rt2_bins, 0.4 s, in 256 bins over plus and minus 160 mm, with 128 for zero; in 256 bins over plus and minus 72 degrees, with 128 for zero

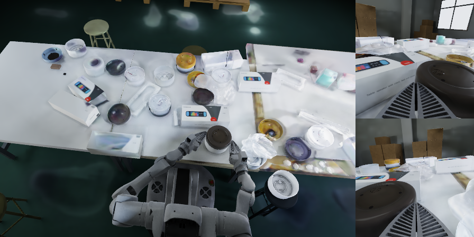R 550 -309 106, 95 15 -27, 14 -99 -7, 0. L 601 -123 102, 74 -62 -27, -63 -78 6, 1. Camera -112 25 1411, 53 3 -85, 10 -99 2

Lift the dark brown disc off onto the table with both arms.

0 128 133 128 128 128 128 255 126 126 129 128 128 128 252
